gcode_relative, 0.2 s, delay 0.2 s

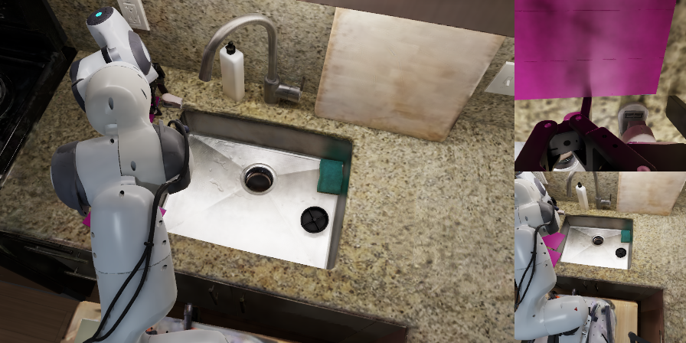R 712 208 8, 4 -20 -98, 100 -4 5, 70. Camera -3 -165 1023, 46 5 -89, 12 -99 0

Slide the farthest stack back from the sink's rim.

G91 G1 X-0.2 Y-12.3 Z10.0 A-1.1 B0.5 C0.0 S70.1
